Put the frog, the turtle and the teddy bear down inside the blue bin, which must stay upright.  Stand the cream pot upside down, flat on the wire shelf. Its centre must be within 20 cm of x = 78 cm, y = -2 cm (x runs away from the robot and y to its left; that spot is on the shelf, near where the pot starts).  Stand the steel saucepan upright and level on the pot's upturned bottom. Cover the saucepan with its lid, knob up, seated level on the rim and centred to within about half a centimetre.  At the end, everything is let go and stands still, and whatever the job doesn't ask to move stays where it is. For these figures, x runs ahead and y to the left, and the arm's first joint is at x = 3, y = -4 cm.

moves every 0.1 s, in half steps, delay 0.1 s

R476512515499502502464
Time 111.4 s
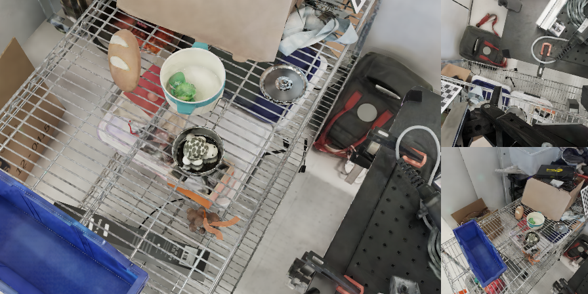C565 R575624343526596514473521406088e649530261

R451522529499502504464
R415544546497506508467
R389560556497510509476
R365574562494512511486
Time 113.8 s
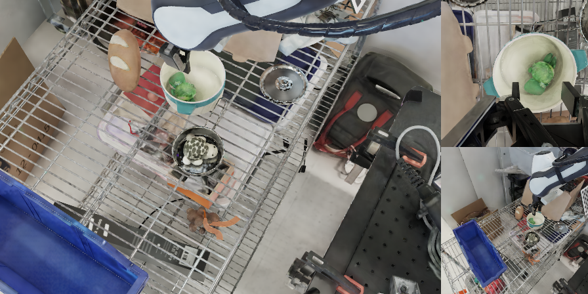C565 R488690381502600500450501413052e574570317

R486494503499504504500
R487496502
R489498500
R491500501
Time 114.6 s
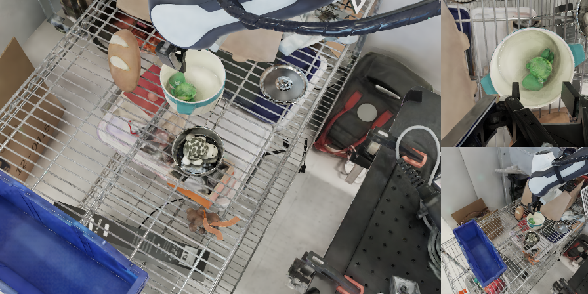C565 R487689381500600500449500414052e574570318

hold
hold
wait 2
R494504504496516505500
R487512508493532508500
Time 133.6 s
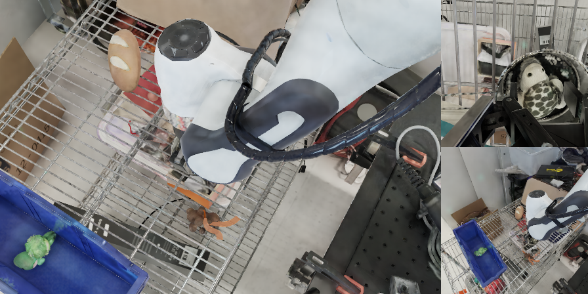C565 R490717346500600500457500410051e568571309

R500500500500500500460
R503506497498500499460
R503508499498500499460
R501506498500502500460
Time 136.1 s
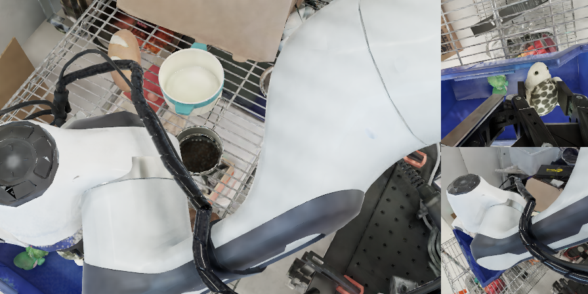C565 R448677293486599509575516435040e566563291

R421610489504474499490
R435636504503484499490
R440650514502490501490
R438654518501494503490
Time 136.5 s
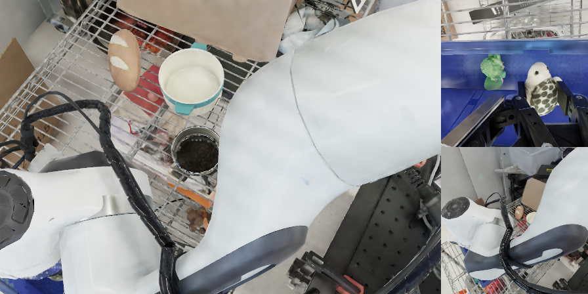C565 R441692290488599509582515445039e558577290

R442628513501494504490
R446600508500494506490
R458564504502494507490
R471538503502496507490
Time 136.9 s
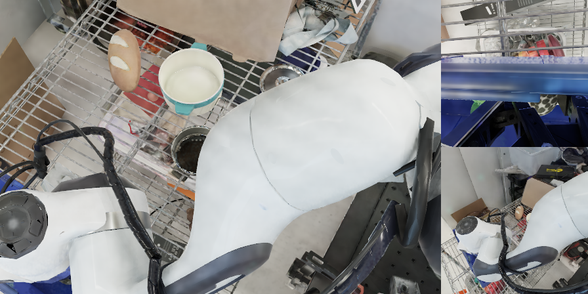C565 R439712292489599509583514445039e553592290

R477516500502496507490
R479510499502496505490
R481510500502496505490
R481510500502496505490
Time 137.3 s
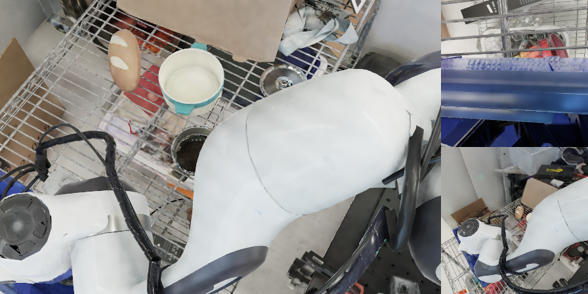C565 R438714292488599508583515446039e552595290

R481510500502496505490
R481510500502496505490
R484510498
R487510500
R492512499
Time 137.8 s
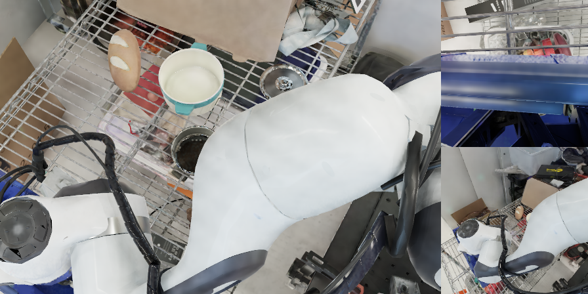C565 R436714292486599510583517447039e552596289

R496512501
R496512499
R498512499
R498512499
R498512499498500499525
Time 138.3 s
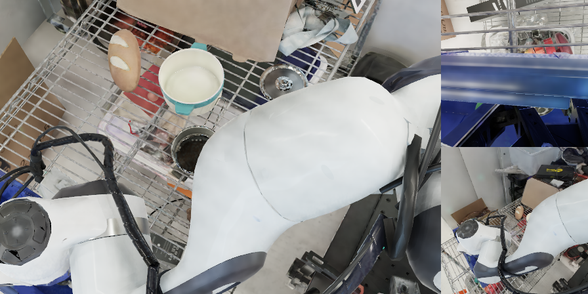C565 R436713292486598510583517447039e552596289

R498512499498500499525
R498512499498500499525
R498508499498500499518
R508474496500500500509
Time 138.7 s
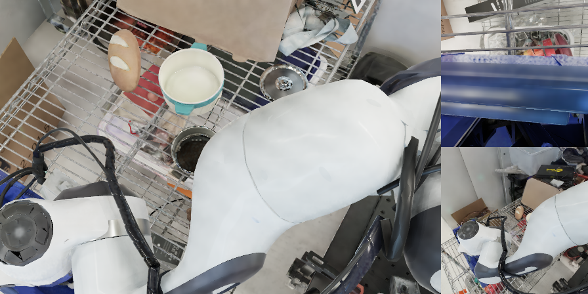C565 R436716292486599510583517447058e552597289

R522444493
R533392486
R544346484
R557318482
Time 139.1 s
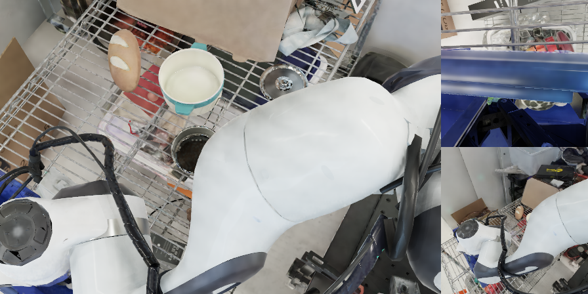C565 R435711292484598510583519448064e552594289

R570308483498504495500
R598336495493518491500
R617368506491528488500
R633416531488548487500
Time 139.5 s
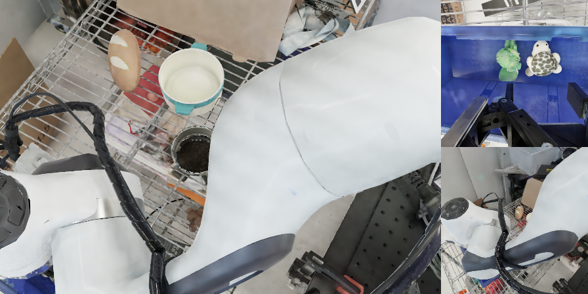C565 R436687290481598510582521446064e558577289

R641450546484564486500
R667486562479584486500
R687510576479598486500
R702540577481606487500
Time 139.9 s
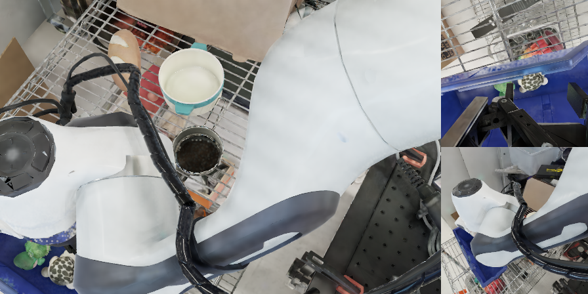C565 R449681298488599507562513423064e565565292

R705560574483610488500
R693570559485606488500
R679570547487598489500
R653550525490578492500
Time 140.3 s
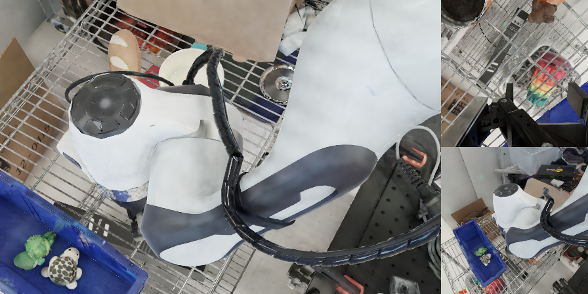C565 R473693312496600503516504401064e570559295

R633530509492560493500
R596502494495538496500
R567484486497522497500
R545474482498514499500
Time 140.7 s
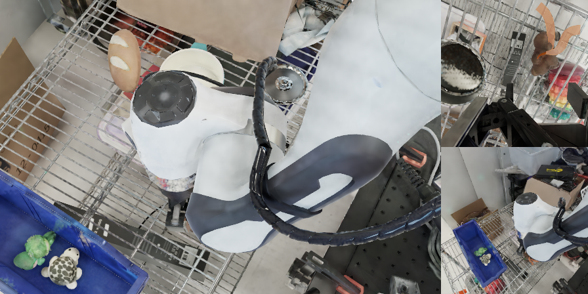C565 R487702317500600501489501401064e572558297

R536472483498510499500
R534474482496508499500
R533478484496506499500
R531480486
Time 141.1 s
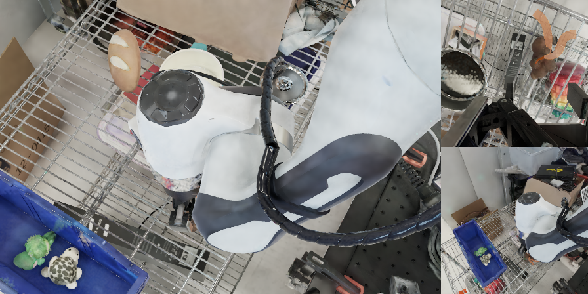C565 R488701316499600501486501401064e573556297

R526486486
R519494490
R510500495
R503504499
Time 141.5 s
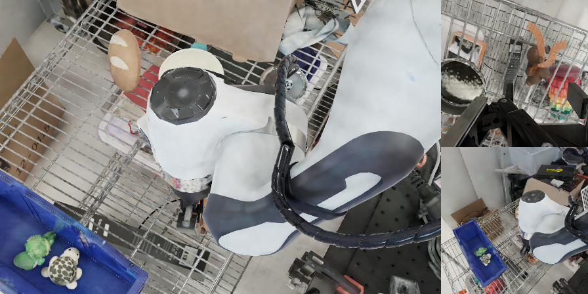C565 R492698314500600500484500401064e576553296

R497506503
R493504502
R493504502
R491504501
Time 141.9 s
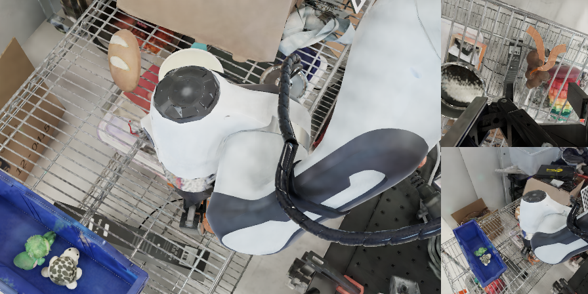C565 R493698314500600500484500401064e577553296

R493504502
R493504502
R493504502
R493504502
R493504502
R493504502
R496504501
R497504501
hold
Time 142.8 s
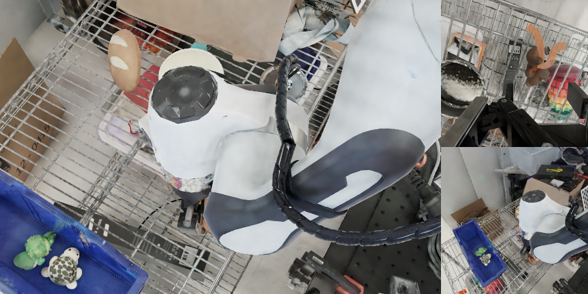C565 R492698314500600499484499401064e576553296

hold
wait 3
R491522501
R482546502501502498500
R482574502
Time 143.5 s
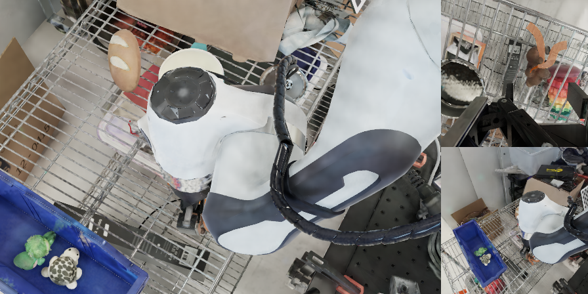C565 R491699314500600499484499401064e575554297

R485596499503504499500
R491590501
R497576503
R503550503
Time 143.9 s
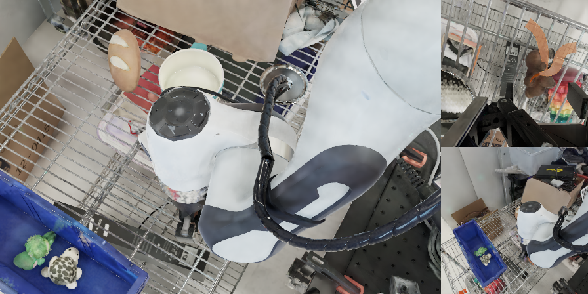C565 R490711313501600498484498401064e570561298

R509532503504504501500
R509514503506504500500
R509506505506504500500
R507500505506504500500
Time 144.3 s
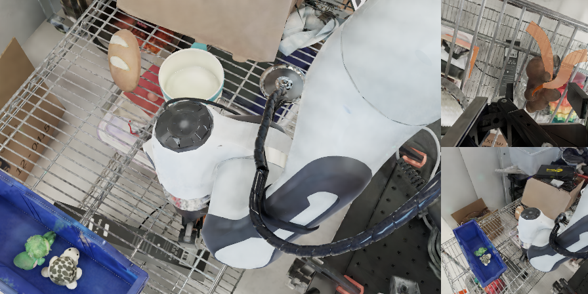C565 R491716313500600498484498401064e567565299

R507498505
R507498505
R509498503
R509498503
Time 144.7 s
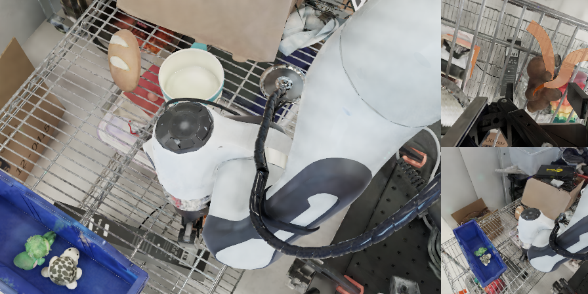C565 R491717313500600499483499401064e567565299

R509498499
R509498499
R506496500
R504494501
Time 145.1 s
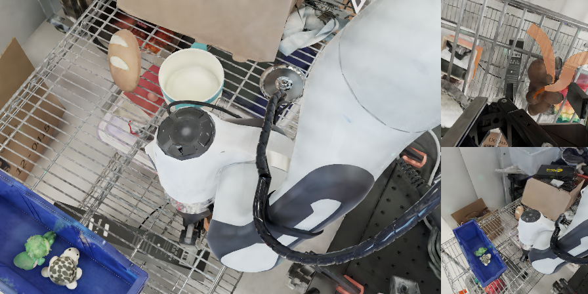C565 R491717313500600500482500402064e567565298

R502492501
R502492501
R503494499
R503496499
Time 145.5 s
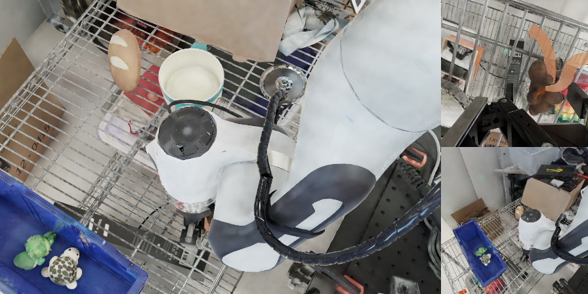C565 R492717314500600501482501402064e567565298

hold
hold
hold
hold
R500502500498498499460
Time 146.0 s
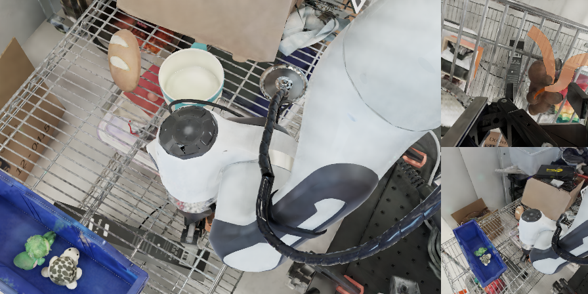C565 R492716314500600501482501402064e567564297

R500500500498498499460
R500500500498498499460
R500500500498498499460
R500500500498498499460
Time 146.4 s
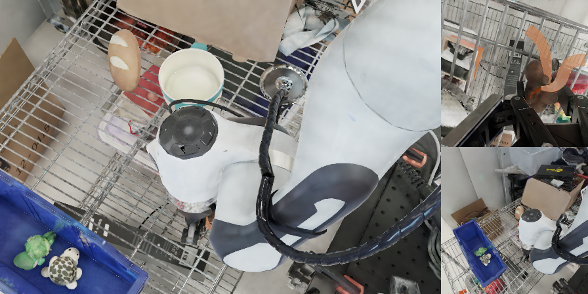C565 R492716314500600501482501402038e567564298

R500500500498498499467
R500500500498500499466
R500502500498500499466
hold
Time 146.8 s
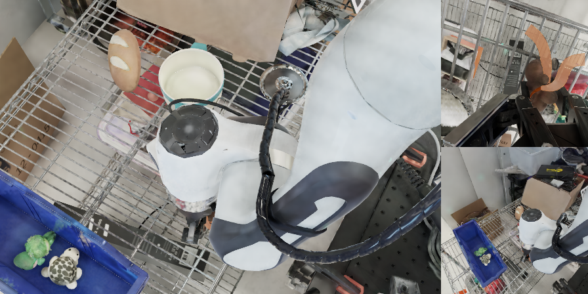C565 R492716314500600500482500402033e567564298

hold
hold
hold
R508480496
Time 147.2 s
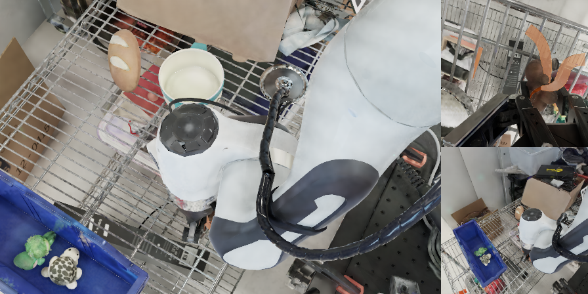C565 R492716314500600500482500402033e568564298

R515458493500504500490
R507416488500522500490
R498380482500542500490
R476350472500580500490
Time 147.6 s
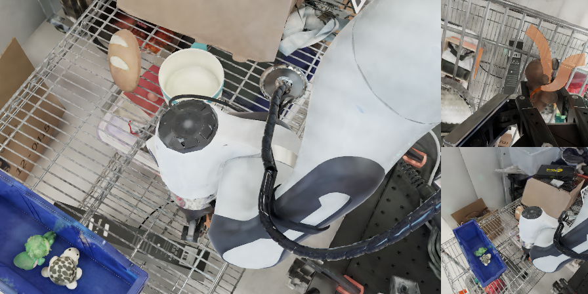C565 R492712313500600500479500402033e570561297

R461334461500610500490
R444344448503630499490
R427358442503638499490
R403392438503644499490
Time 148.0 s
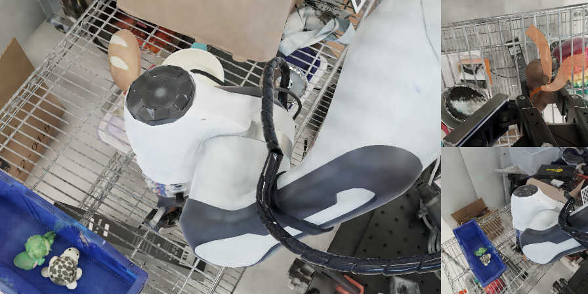C565 R486689309500600499434500425033e576551290

R383424435502646501490
R352460432502644501490
R325490431503644499490
R324518435501628498490
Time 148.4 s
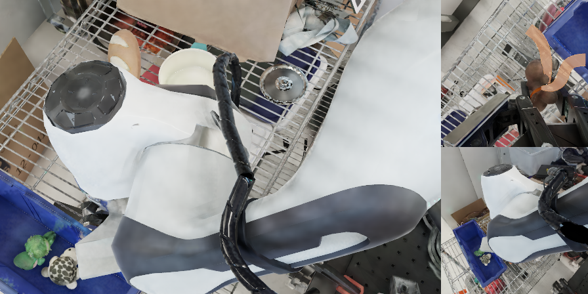C565 R471674298500600499401500486033e575551281

R332538442503614499490
R362566457503588499490
R388584468503570499490
R420614480502546501490
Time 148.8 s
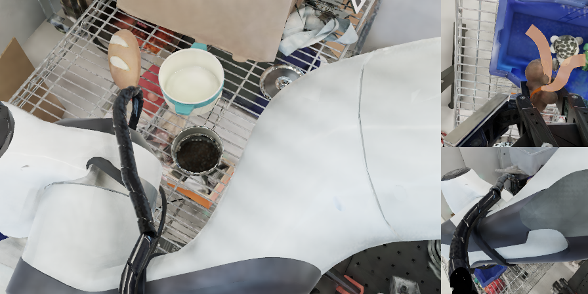C565 R452676289501600499408501539033e563565276

R443638488504530501490
R460652494504518501490
R465658496503512503490
R467634497502508507490
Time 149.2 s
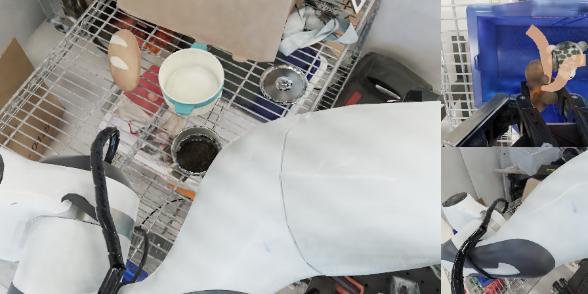C565 R448694288504600499414504551033e555579275

R468608495504506508490
R476572496501506509490
R486546493501506509490
R486526493501506509490
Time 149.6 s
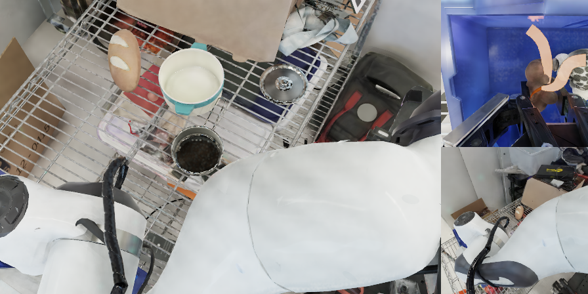C565 R448710288504600499414504552033e552589275

R486516493502504507490
R488512493500504506490
R488510492500504506490
R488510492500504506490
R488512492500504506490
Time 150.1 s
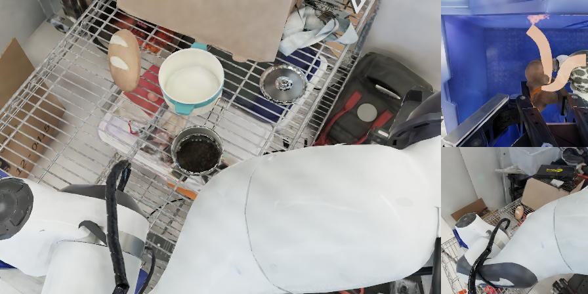C565 R448711288503600499415503552033e552590275

R492512493501504504490
R496510494
R499506497
hold
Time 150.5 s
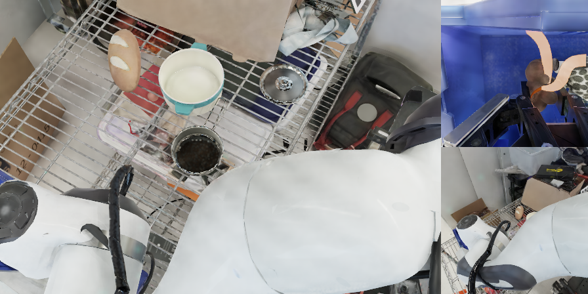C565 R447713287501600499415501553032e552591274

R501498504
R501498504
R501498503
hold
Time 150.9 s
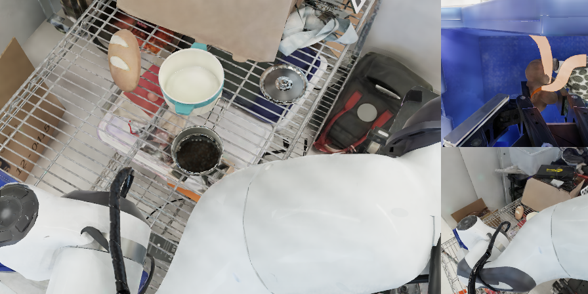C565 R446713287500600500416501554032e551591274

hold
hold
R500498500500500500536
R502498501500500500536
R502498501500500500535
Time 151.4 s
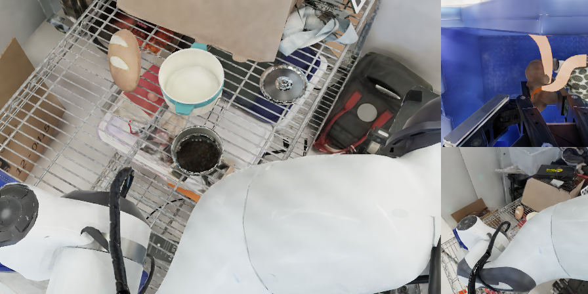C565 R446713287500600500416501554036e551591274

R502498501500500500527
R511474500500500500518
R522450497500500500510
R522400497
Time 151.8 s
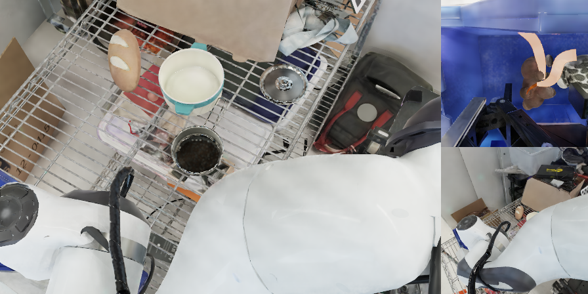C565 R446712287500600500416500554067e552590274

R520356497
R522336499
R530332504499498496500
R544364524505494491500
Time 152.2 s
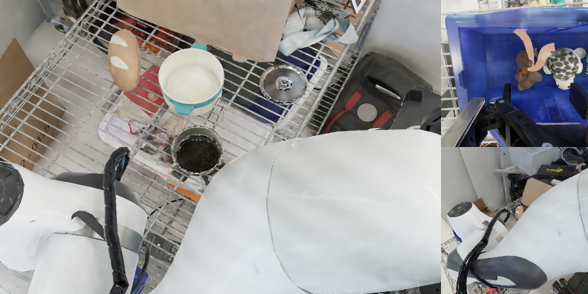C565 R445695287497600500416498554068e555579273

R554396545510492491500
R557440584519484488500
R557470614524478487500
R571496647531474484500
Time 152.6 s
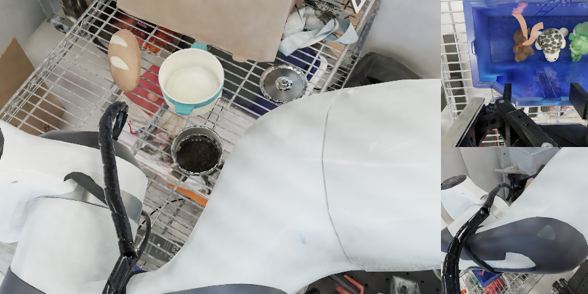C565 R449679294499600505415496552068e560569273

R583510666534470482500
R593526674536468483500
R597536675536466483500
R600544672536466483500
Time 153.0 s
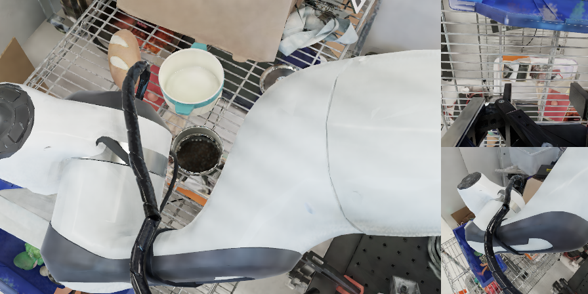C565 R459681319505597522409495542068e561567276

R601546668535466481500
R592544652532468482500
R582542638528468480500
R566536600522474485500
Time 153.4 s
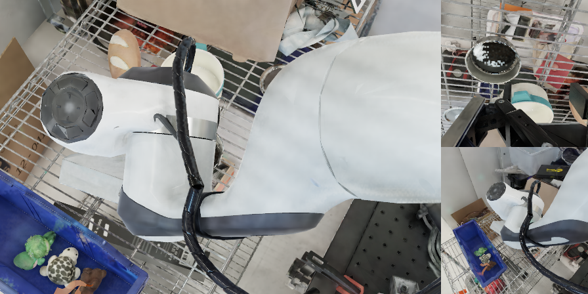C565 R474688345509591540405496530068e562566278

R554530568517478487500
R532518535510482491500
R514508515506486494500
R499500504504488495500
